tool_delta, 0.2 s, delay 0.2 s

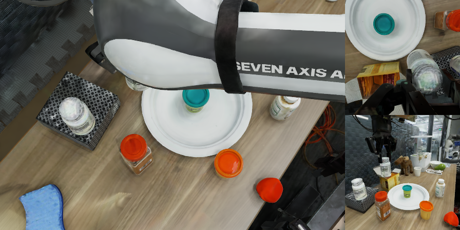R -54 529 273, -2 100 -3, -72 -3 -69, 40. Camera 736, 0 95 32, 100 0 0

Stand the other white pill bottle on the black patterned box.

R447543503503500501460
